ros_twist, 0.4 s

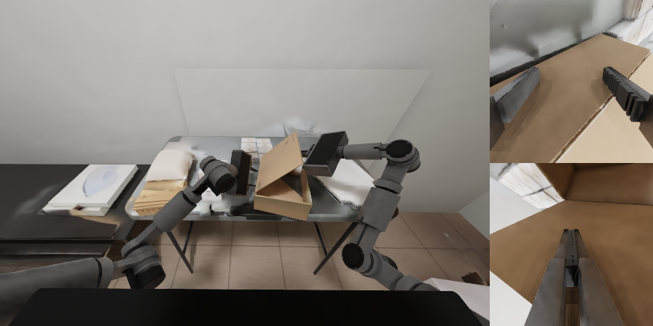R 649 -174 206, 61 61 -50, -78 57 -26, 0. L 656 -40 69, 53 -46 -71, 75 -13 65, 59. Base. Head 0 40. Camera 140 1 590, 76 0 -64, 1 -100 0

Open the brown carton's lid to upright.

right_twist: {linear: {x: 0.010, y: 0.050, z: 0.030}, angular: {x: 0.04, y: 0.04, z: 0.05}}
right_gripper: {position: 0.000}
left_twist: {linear: {x: 0.000, y: 0.000, z: 0.000}, angular: {x: 0.00, y: 0.00, z: 0.01}}
left_gripper: {position: 0.058}
cmd_vel: {linear: {x: 0.000, y: 0.000}, angular: {z: 0.000}}
head: {pan: 0.00, tilt: 0.00}
